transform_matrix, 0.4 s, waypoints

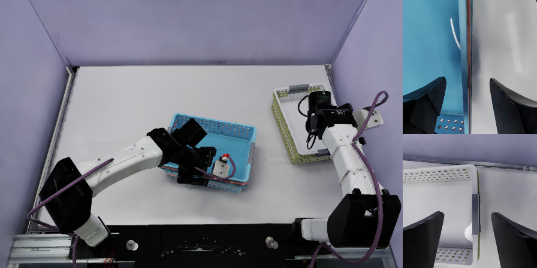R 279 -430 197, 21 -79 -57, -98 -15 -15, 67. L 198 6 114, -4 -52 -86, -96 25 -11, 59. Camera -156 8 963, 51 -1 -86, -2 -100 1
right matrix: -0.033 -0.976 0.215 0.279 -0.594 -0.154 -0.790 -0.430 0.804 -0.153 -0.574 0.197; gripper: 0.067
left matrix: -0.270 -0.962 -0.041 0.198 -0.819 0.252 -0.516 0.006 0.506 -0.105 -0.856 0.114; gripper: 0.059

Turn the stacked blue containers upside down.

right matrix: -0.036 -0.975 0.218 0.280 -0.593 -0.154 -0.790 -0.430 0.804 -0.158 -0.573 0.198; gripper: 0.068
left matrix: -0.278 -0.960 -0.024 0.205 -0.811 0.248 -0.530 -0.004 0.515 -0.128 -0.847 0.076
